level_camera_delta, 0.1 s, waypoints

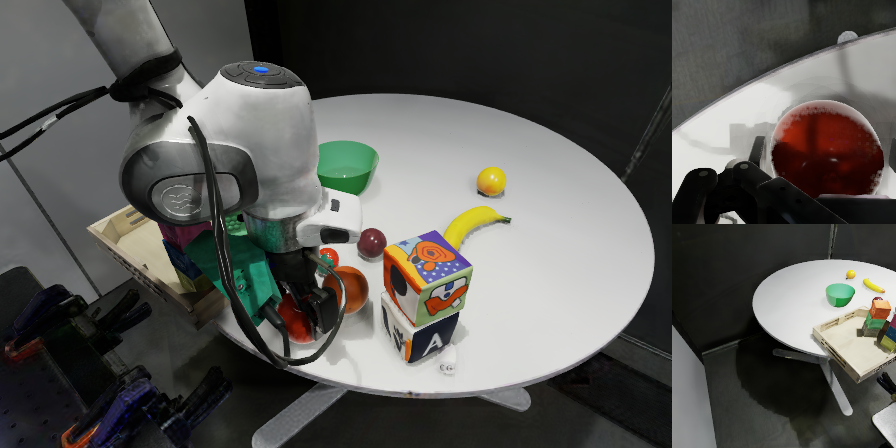R -65 456 333, 0 100 0, -67 0 74, 88. Camera 487, -2 65 76, 100 3 0

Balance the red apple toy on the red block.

R507505503500500501499
